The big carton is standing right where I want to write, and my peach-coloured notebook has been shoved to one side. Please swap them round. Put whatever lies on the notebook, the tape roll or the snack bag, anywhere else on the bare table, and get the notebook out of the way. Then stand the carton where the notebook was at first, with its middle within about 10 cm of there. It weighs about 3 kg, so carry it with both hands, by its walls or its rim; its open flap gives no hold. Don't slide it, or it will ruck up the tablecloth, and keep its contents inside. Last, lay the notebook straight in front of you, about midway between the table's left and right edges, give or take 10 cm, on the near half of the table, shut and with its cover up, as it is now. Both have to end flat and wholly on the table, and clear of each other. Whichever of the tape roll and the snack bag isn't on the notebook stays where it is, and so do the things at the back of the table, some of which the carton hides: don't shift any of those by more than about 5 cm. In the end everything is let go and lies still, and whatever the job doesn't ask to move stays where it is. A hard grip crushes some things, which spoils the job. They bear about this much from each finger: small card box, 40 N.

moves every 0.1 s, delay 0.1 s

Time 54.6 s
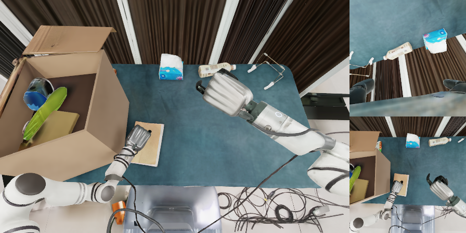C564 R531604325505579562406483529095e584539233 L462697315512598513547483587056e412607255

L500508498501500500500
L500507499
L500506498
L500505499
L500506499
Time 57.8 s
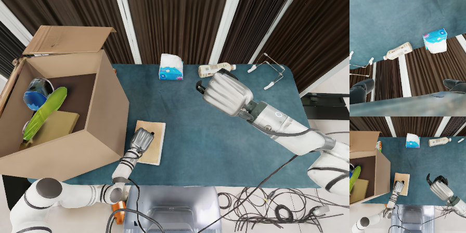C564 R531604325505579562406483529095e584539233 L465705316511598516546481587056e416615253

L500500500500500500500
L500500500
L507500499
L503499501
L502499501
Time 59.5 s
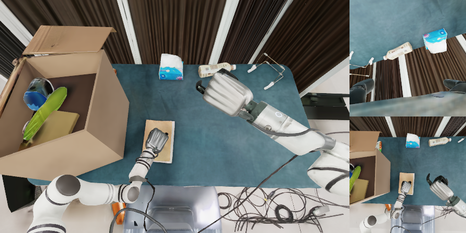C564 R531604325505579562406483529095e584539233 L483705315513598514547482586056e427618255

L526503495
L527503494498501498500
L526503493497501498500
L526503494498501498500
L527503493
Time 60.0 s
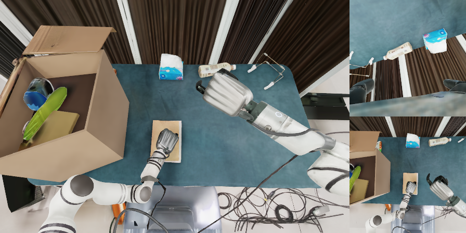C564 R531604325505579562406483529095e584539233 L495705314516598513547481586056e435619256

L521492493
L516481494497501499500
L507473501e500479513
L500473504
L498485503
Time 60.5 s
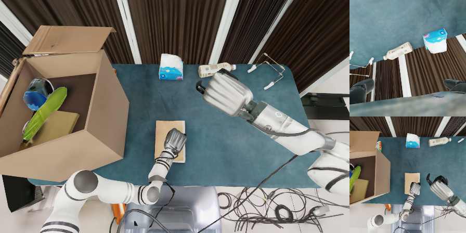C564 R531604325505579562406483529095e584539233 L503698311517598509548483586056e439616259

L498495503
hold
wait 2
L499492496
L499485492
L499471486501500500522
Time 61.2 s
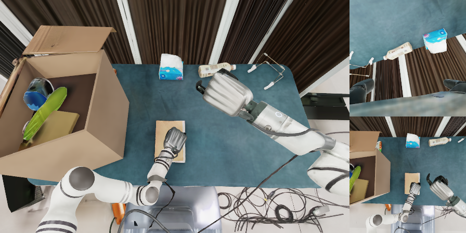C564 R531604325505579562406483529095e584539233 L503694310517598510548483586056e437612260

L498460480501500500522
L498455478500499499530
L496455479500499499523
L497468486501499500517
L498480492501499500510
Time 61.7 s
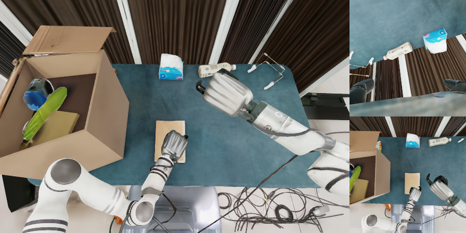C564 R531604325505579562406483529095e584539233 L502674299517598510548483586092e434603264

L499491496500500500506
L500497499
hold
hold
hold
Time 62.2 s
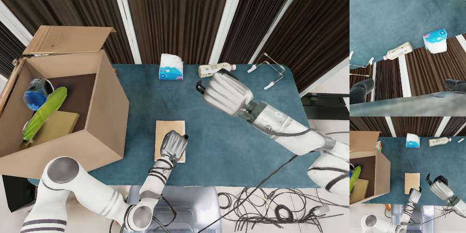C564 R531604325505579562406483529095e584539233 L501670298517598511548482586097e434601264

hold
hold
hold
hold
hold
